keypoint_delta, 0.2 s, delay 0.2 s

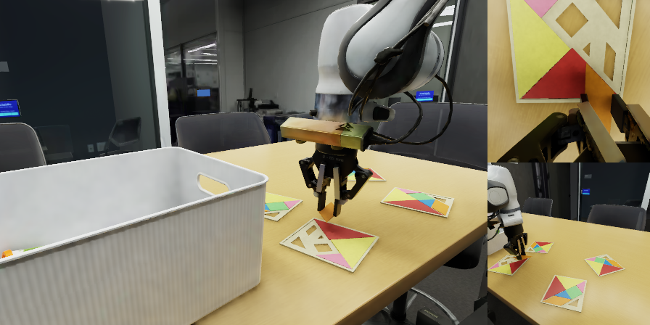R 163 231 520, -4 100 4, -77 -5 64, 29. Camera 273, 0 26 97, 100 2 0

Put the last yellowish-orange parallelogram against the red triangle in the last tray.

R468515479470498522514500486
